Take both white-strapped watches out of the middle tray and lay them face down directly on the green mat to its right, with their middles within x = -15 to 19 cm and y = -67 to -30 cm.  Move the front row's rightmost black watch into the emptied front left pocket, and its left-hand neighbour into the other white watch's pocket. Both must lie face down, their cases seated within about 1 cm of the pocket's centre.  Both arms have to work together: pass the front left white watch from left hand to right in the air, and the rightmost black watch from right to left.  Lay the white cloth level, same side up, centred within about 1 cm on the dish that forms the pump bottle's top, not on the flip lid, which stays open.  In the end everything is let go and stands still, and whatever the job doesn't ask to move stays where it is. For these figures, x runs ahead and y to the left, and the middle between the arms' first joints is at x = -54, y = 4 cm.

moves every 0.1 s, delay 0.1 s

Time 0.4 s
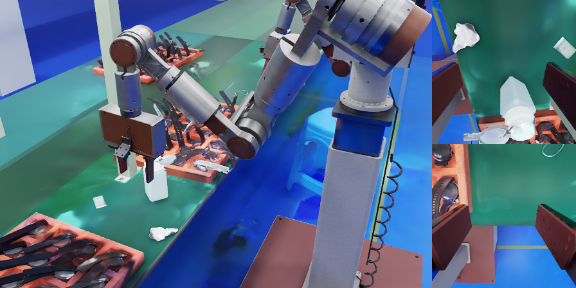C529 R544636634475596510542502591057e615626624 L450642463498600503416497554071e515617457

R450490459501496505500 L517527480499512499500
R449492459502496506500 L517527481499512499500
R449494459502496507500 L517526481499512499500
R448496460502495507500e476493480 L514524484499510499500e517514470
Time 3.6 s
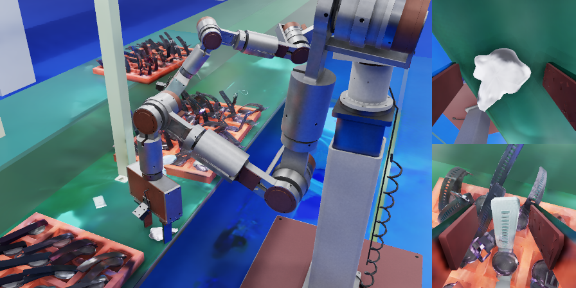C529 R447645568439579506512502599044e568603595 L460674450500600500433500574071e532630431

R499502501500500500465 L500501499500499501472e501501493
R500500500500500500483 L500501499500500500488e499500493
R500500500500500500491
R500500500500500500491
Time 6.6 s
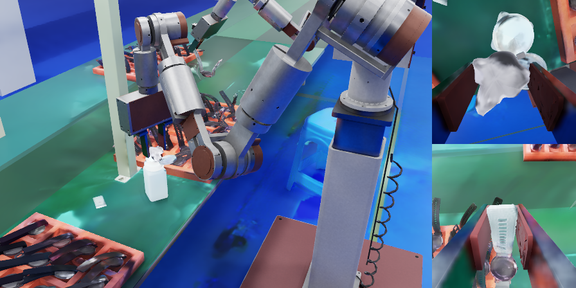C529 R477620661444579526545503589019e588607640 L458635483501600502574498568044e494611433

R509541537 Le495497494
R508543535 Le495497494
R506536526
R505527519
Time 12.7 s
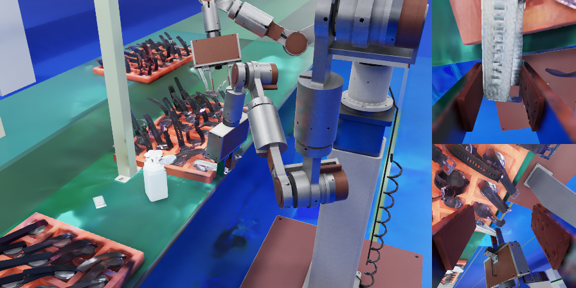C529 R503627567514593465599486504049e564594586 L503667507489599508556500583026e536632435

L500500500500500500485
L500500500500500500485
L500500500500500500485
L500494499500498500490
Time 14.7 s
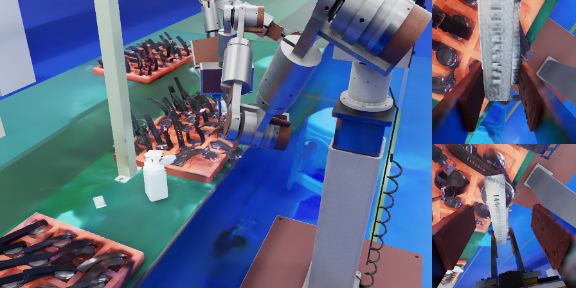C529 R503627567514593465599486504049e564594586 L505638547499599513600500505026e509609469

L500498505
hold
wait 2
R500509496502500502494
R501517491504500504494
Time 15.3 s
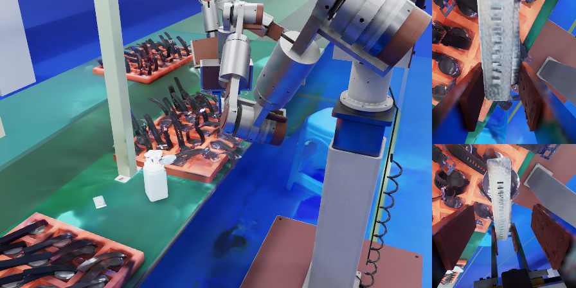C529 R503628567513593466599487504046e565595586 L505638549500599514600500503026e508607471

R503520490503500502500
R502518492502500501500e507511507
R502514495e505509513
R502511498
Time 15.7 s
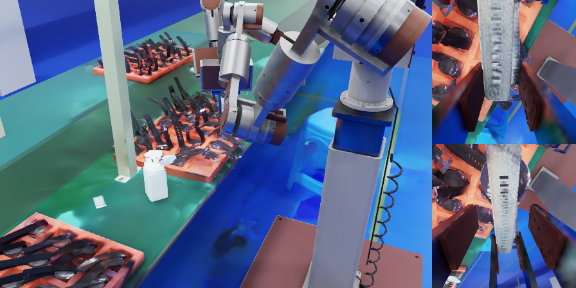C529 R504635563511595470599490504044e568599585 L506638549500599514600500503026e508607471

R501506499500500500466
R500502500500500500466
R500500500500500500483e499500509
R500500500500500500491e499500509
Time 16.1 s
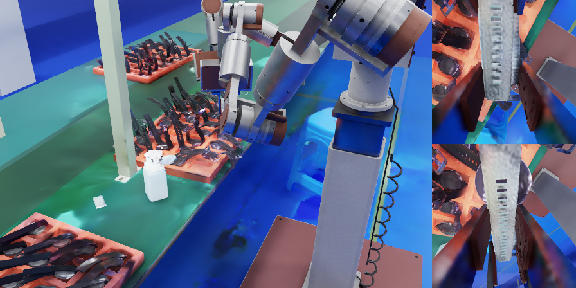C529 R504636562511595470599490504019e568600587 L506638548500599513600500503026e508607471

R500501501500499500491
R500500500500500500491
hold
hold
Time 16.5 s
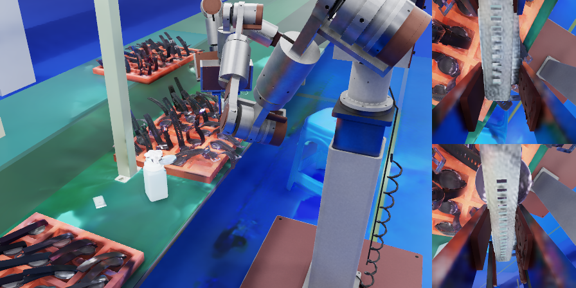C529 R504637563511595470599490504019e568601588 L506638549500599513600500503026e508607471

L500500500500500500519
L500500500500500500519
L502481501502497500509
Re498500511 L504463502505495500500
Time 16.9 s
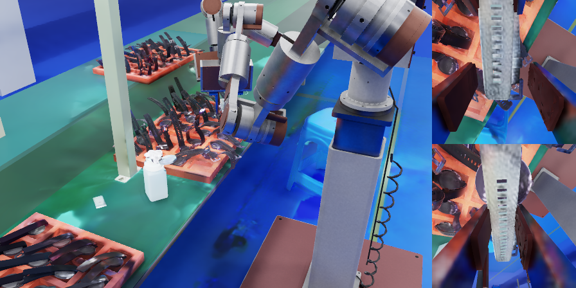C529 R504637563511595470599490504019e569601590 L506635549499599514600500505044e508606472

R505500515e501504523 L506464506508494501500e494492505
R509501533 L507471508509493501500e494495501
R514502546500496499490 L504485504505497501500
R519502553500493499490 L501496501
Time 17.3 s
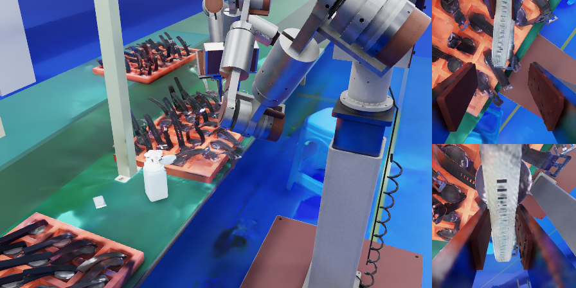C529 R508637574513595470599489507019e570603600 L508623551497597524599500513044e506604473

R521503557500491498490
R521504557500489498490 Le491496496
R521504557500488498490 Le489495496
R521504557500488498490
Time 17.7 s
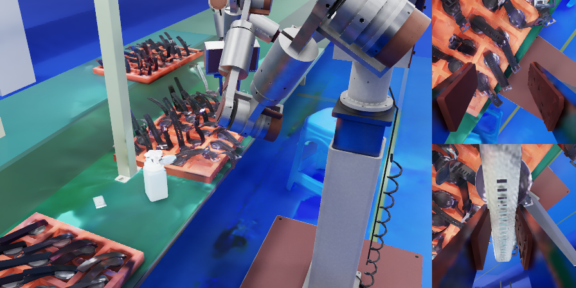C529 R517638598519594472596487523019e574605615 L508623551497597524599500513044e505603473

R521506556500488498490
R520508555500488498490
R519513554500488498490
R517518553501488498490
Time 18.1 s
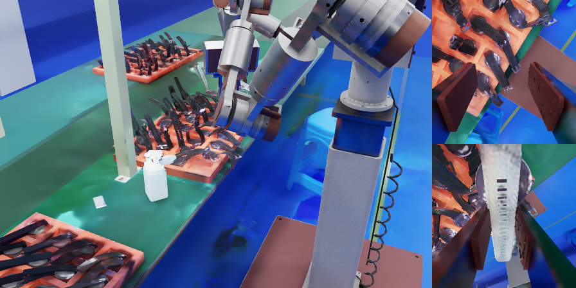C529 R525642620526594476590486542019e579604631 L508623551497597524599500513044e504603473

R516525551501489498490 Le492496497
R516530550500490499490 Le492496497
R513532543500492500490
R511531536500495500490
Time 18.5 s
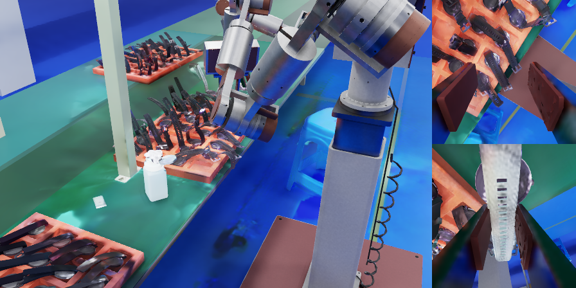C529 R531653641530594482582485555019e585604642 L508623551497597524599500513044e502602472

R508527525500497499490
R506523516500498499490
R503518508
R502515503
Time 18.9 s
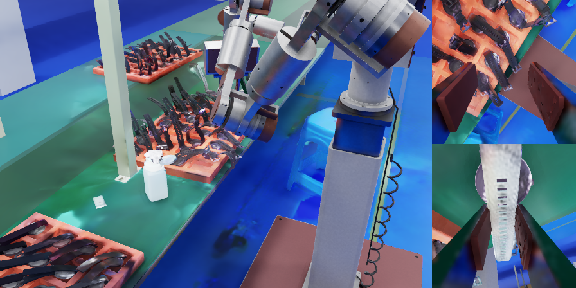C529 R533663648531593482579484559019e588605645 L508623551497597524599500513044e502602472

R501511501
R501509500
R500505500
Le496498498
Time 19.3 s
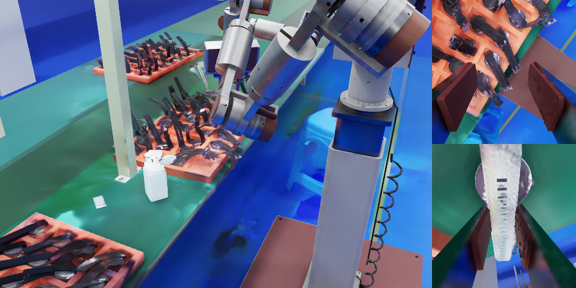C529 R534667649532593482579484559019e589605645 L508623551497597524599500513044e502602472

Le496498498
hold
hold
hold
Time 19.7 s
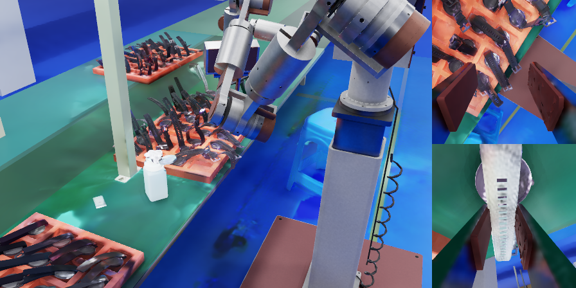C529 R534667649532593483579484559019e589605645 L508623551497597524599500513044e501601472

hold
hold
hold
R500500500500500500525
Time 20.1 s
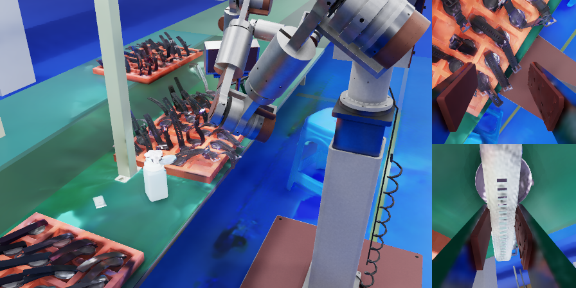C529 R534667648532593482579484559019e589605645 L508623551497597524599500513044e501601472

R501500500500500500525
R497490499500499501513
R494480499
R494477484502494504506
